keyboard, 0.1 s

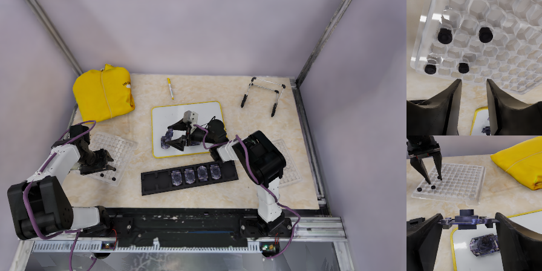R -120 782 409, -99 -8 10, 10 1 100, 64. L -372 884 320, -1 100 10, -22 -10 97, 30. Camera 931, 2 89 46, 100 -2 0

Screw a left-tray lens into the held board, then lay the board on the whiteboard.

R> x41 L> f3 s1 k1 x1
